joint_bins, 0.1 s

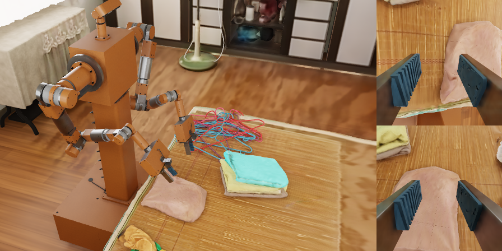R joints 88 -112 -87 -120 -13 75 -18, 396 -202 178, 65 3 -76, 7 -100 2, 41. L joints -89 -117 137 -108 23 103 -40, 399 29 155, 31 -23 -92, 3 -97 25, 42. Camera 915 -1411 1350, -28 78 -56, 94 34 0

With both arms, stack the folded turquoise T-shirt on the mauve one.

149 129 127 144 128 138 131 122 117 133 114 128 115 129 126 121
